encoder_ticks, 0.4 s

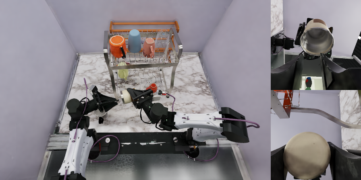R joints 74 77 38 40 46 84, 204 57 269, 88 47 -1, 3 -8 -100, 67. L joints 5 30 15 20 68 -105, 164 151 253, 46 -89 2, 16 10 98, 35. Camera -113 42 855, 49 -1 -87, -1 -100 0
2890,2921,2478,2507,2566,3000,67,2104,2389,2213,2278,2820,852,35

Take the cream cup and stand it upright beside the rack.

2896,2915,2480,2534,2578,3004,27,2100,2392,2207,2289,2822,848,35
